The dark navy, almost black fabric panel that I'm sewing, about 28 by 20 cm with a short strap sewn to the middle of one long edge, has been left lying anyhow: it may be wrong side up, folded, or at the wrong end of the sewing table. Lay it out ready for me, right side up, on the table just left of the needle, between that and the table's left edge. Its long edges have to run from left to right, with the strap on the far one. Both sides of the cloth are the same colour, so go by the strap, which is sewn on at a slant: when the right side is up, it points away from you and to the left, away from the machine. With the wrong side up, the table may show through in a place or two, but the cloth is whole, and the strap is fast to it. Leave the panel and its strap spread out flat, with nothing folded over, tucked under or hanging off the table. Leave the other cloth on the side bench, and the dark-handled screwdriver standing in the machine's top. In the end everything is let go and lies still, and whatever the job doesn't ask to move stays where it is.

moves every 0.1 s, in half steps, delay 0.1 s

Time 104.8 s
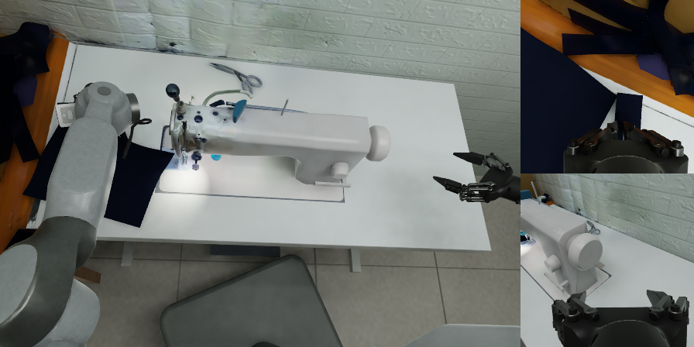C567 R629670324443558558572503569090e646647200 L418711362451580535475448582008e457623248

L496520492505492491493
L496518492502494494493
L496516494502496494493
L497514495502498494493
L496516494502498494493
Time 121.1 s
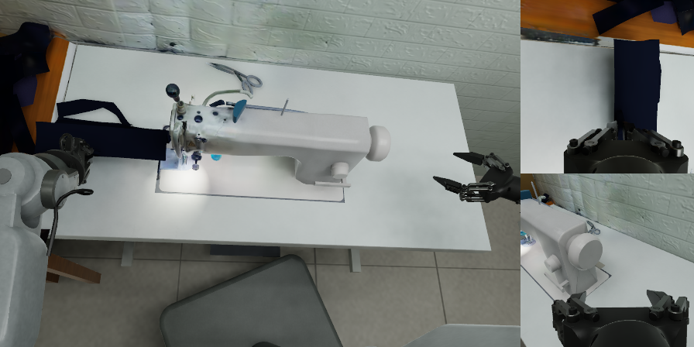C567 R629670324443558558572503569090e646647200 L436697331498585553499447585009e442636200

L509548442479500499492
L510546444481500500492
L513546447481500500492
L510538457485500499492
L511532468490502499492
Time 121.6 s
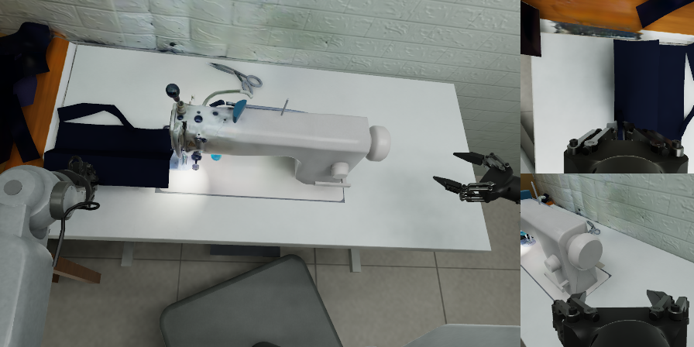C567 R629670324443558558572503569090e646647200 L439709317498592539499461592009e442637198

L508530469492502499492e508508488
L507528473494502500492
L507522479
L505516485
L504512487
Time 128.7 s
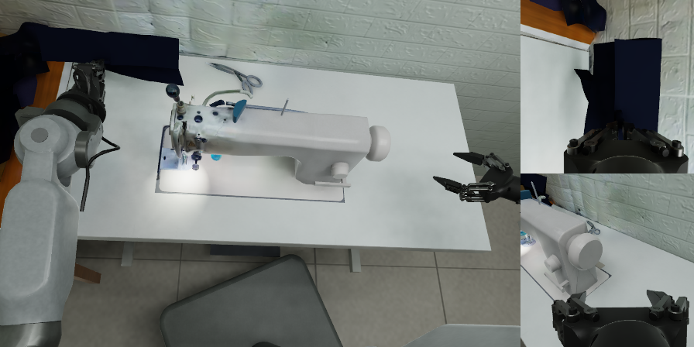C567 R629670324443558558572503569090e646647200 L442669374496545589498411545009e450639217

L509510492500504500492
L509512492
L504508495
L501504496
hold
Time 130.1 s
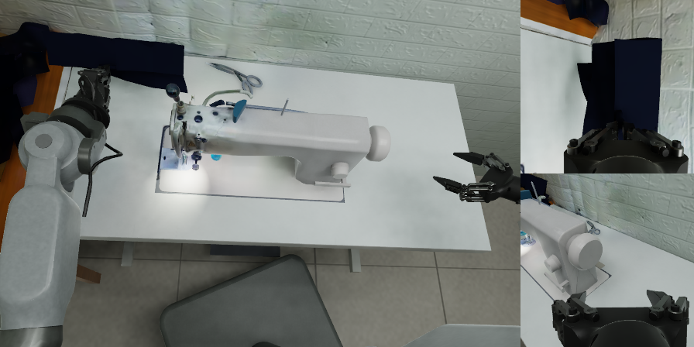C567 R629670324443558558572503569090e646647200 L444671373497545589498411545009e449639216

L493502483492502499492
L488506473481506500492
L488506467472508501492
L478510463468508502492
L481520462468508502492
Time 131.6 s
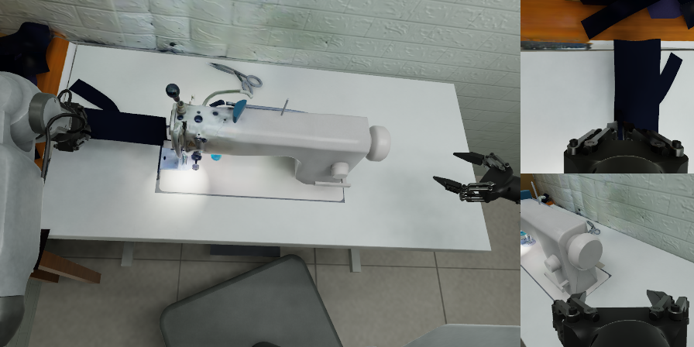C567 R629670324443558558572503569090e646647200 L435692336499596526502474596009e442627226

L506518462479498501492e487476513
L507526446470498501492e488470517
L499520458476500503492
L503520459479500501492
L510524444472498501492
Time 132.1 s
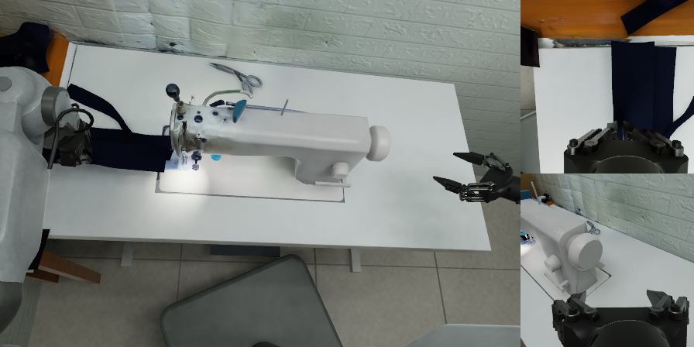C567 R629670324443558558572503569090e646647200 L436697325498600507501493600009e441622229

L507520458479498501492e480458515
L497522457480500504492
L504532449477498501492
L506544449480500502492
L502542463491500503492
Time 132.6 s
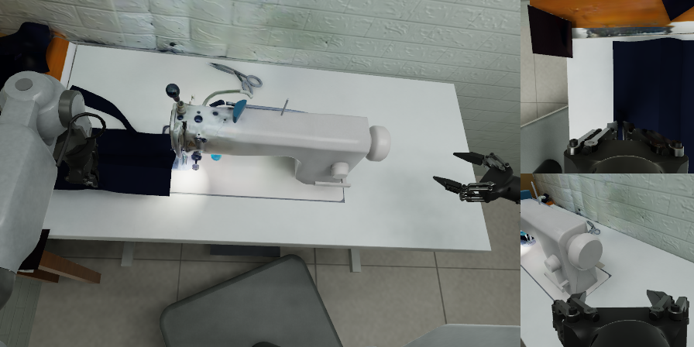C567 R629670324443558558572503569090e646647200 L439707312498599487499513599009e438617230

L507530479
L507526485506502500492
L506524489513502500492
L507524485513500500492
L508514494509500499492e497520470
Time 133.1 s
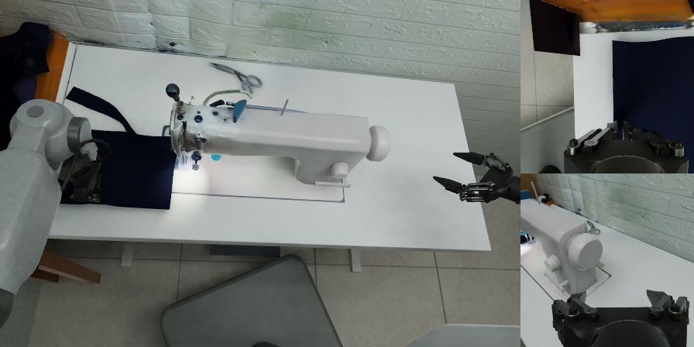C567 R629670324443558558572503569090e646647200 L440714308497600494499506600009e436619223

L507510498513502498492e497522463
L507512498518502497492
L506514494519502500492
L507508498515500501492
L509508499515500499492
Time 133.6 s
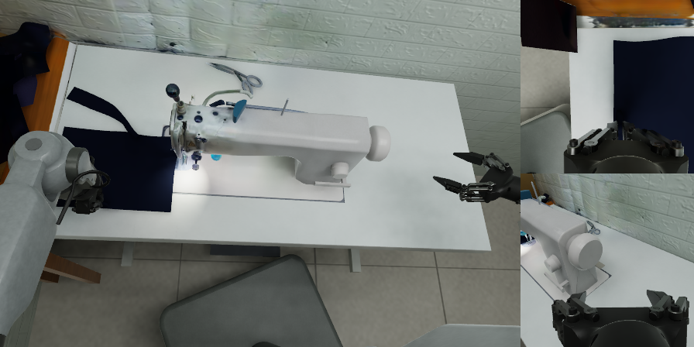C567 R629670324443558558572503569090e646647200 L440717307498600507499493600009e435622214

L506508500520502498492
L502508492513502500492e502520461
L503502497e507518484
L508500501
L506500500
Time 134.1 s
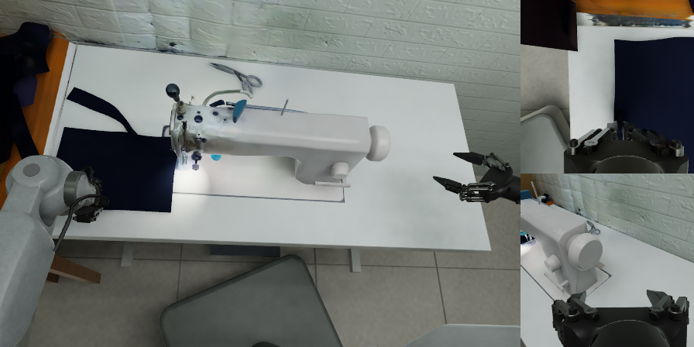C567 R629670324443558558572503569090e646647200 L440718307498599516499484599009e434624207

L506500500
L506500500
L504500501
hold
hold
hold
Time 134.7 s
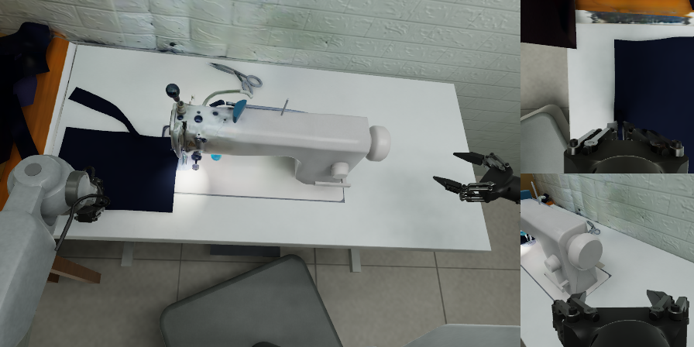C567 R629670324443558558572503569090e646647200 L441718307498599516500484599009e434625207

hold
L500500500500500500514
L500500500500500500507
L500500500500500500505
hold
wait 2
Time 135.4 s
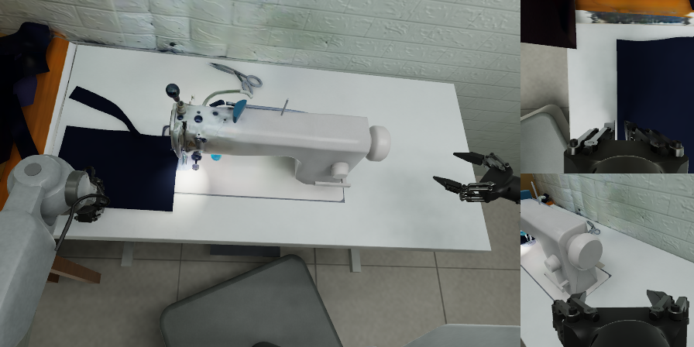C567 R629670324443558558572503569090e646647200 L441718307498599516500484599016e434624207

L500494500
L500488500
L500470500500500500505
L496454499500498500505
L496432488508498501513e488490460
L498418474515500501511e483484431
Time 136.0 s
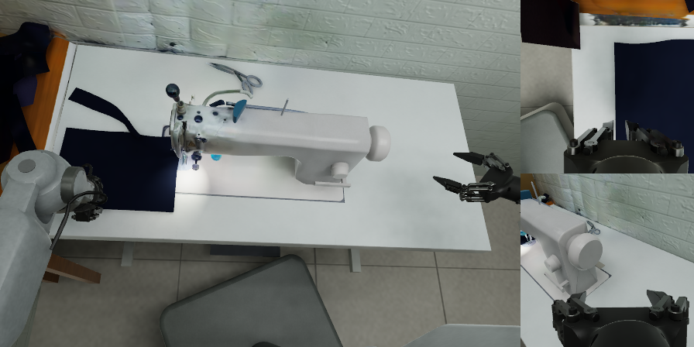C567 R629670324443558558572503569090e646647200 L441709306498599517499483599022e432621201

L500414449516500501513
L504412436519502500508
L506438443516502501509
L505466458510502501506e498480434
L510484470506502500500e505494453
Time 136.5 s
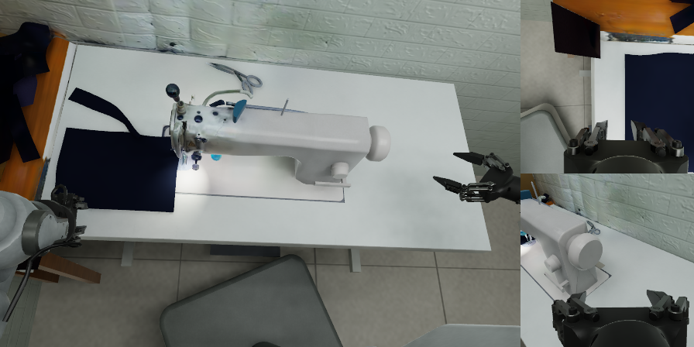C567 R629670324443558558572503569090e646647200 L441693293498595530500470596039e427613182

L502486475
L500488481504500499500
L499488485
L499490485504500501500
L500490487e507506477
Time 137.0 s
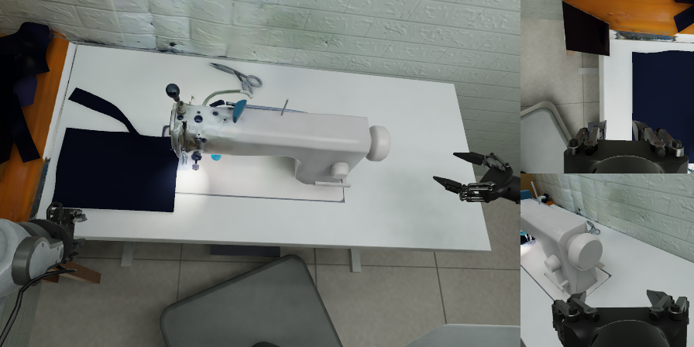C567 R629670324443558558572503569090e646647200 L441690287498594533500467594039e428610173

L500492487e509510478
L501492490503500499500
L501494492
L499496496
Le506510496
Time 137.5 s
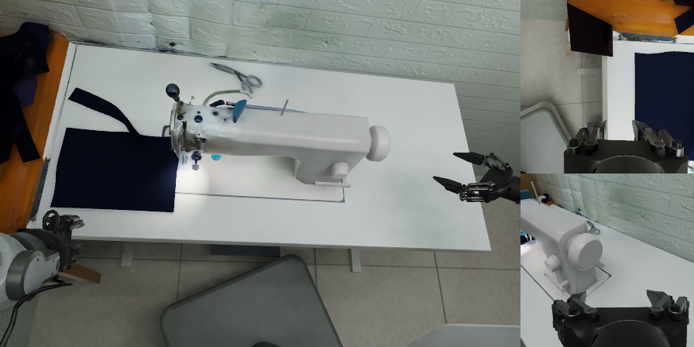C567 R629670324443558558572503569090e646647200 L441690285499594534500466594039e428610170

Le506510496
hold
hold
hold
hold
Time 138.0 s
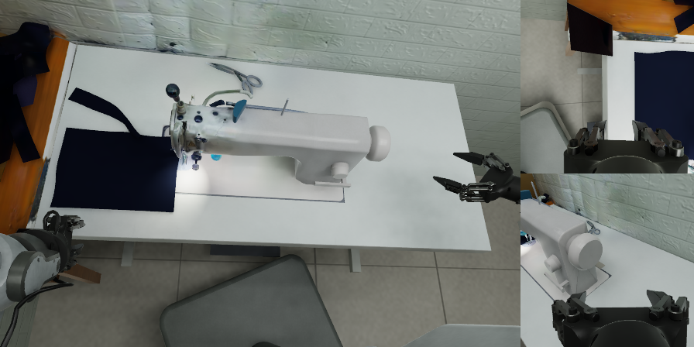C567 R629670324443558558572503569090e646647200 L441689285499594534500466594039e429611170

hold
hold
hold
hold
hold
hold
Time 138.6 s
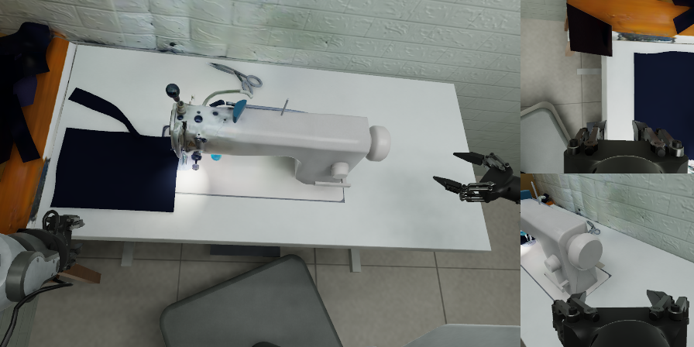C567 R629670324443558558572503569090e646647200 L441689285499594534500466594039e429611170

hold
hold
hold
hold
hold
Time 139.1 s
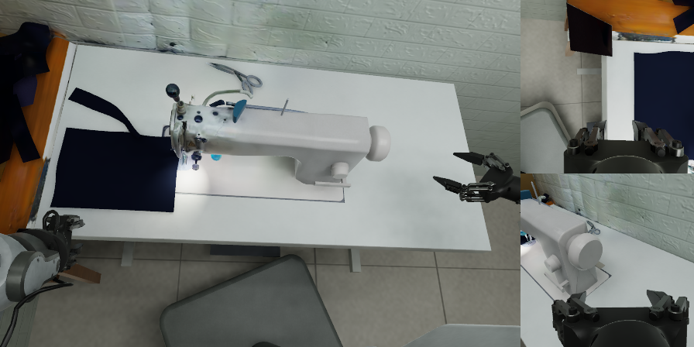C567 R629670324443558558572503569090e646647200 L441689285499594534500466594039e429611170

hold
hold
hold
hold
hold
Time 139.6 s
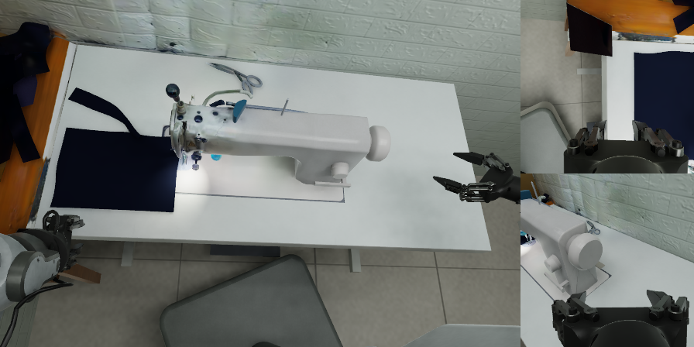C567 R629670324443558558572503569090e646647200 L441689285499594534500466594039e429611170

done
